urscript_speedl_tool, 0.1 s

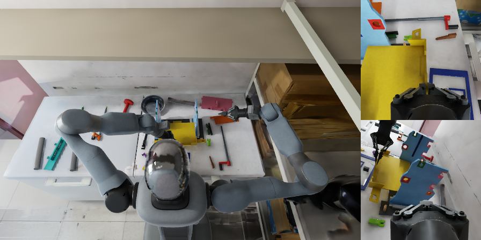R 233 936 678, -76 55 36, 10 -44 89, 0. L -27 1072 542, 52 85 2, 2 2 -100, 5. Camera 1177, -1 83 56, 100 1 0

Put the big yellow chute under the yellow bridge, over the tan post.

speedl(in_tool([0.000, 0.000, 0.000, 0.00, 0.00, 0.00]), a=5) # right
rq_move(255) # right
speedl(in_tool([-0.007, -0.028, 0.013, 0.15, 0.00, 0.10]), a=5) # left
rq_move(255) # left
